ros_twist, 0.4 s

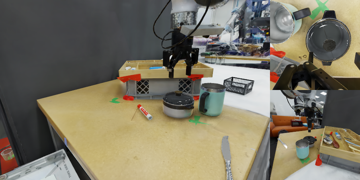R 547 27 158, 0 -1 -100, 49 87 -1, 76. Camera 323 564 304, 61 -72 -34, -77 -64 -4

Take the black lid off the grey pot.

twist: {linear: {x: 0.001, y: -0.003, z: -0.095}, angular: {x: 0.00, y: 0.01, z: 0.00}}
gripper: {position: 0.056}
